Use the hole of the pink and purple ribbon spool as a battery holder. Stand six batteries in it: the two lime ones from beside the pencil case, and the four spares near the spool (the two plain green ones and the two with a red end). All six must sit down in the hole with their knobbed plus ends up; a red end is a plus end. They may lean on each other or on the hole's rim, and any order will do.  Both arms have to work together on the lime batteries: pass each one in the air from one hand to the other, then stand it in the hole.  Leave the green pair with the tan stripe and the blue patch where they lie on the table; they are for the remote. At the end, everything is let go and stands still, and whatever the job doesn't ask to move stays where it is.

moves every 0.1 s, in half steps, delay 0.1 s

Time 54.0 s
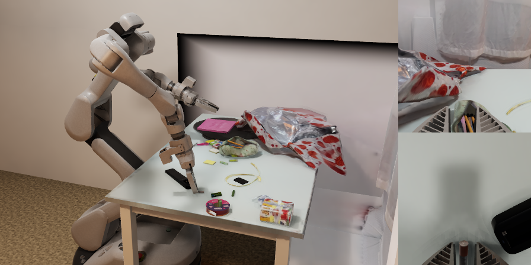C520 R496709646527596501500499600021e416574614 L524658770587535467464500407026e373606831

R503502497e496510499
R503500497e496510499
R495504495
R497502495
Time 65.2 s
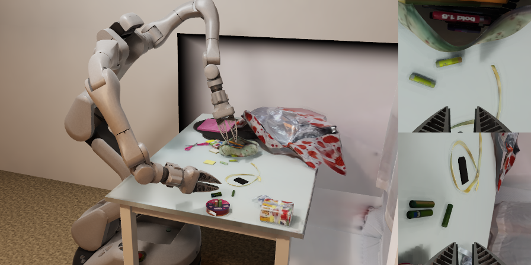C520 R521692628577543547532410529015e409591615 L539683721524591465593468481026e505529784

R543500528427426485500 L503502512534574487500
R543500528429424482500 L503506512534572489500
R542500526431422482500e576468510 L502508508534572489500
R540502526433420484500e577468516 L497510507536574488500e481502441
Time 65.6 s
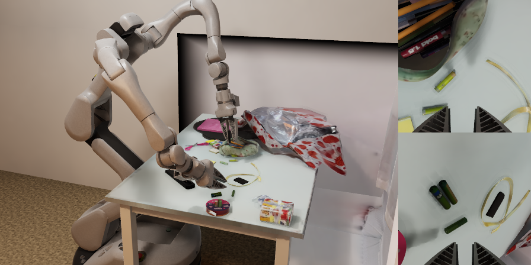C520 R526694634553564556493438578015e425585616 L540684724517596478566473430026e502526775

R538504523437418485500 L495516505538574488500e483512438
R536506523439414484500 L493524504539572490500
R529510522442410486500 L490544502536566496500
R527510523445410489500 L490560500533558499500
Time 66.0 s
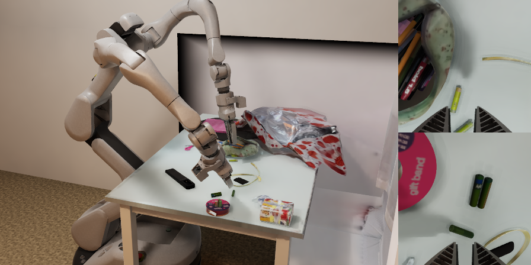C520 R531697637528584547439477576015e440579622 L542688725518598496521492402026e499530763

R520516518449414492500 L488570501519532502500
R517518515456418495500 L486570501507510503500e525556484
R511516512471440496500 L488554503e527542502
R503516514484462499500 L492536502
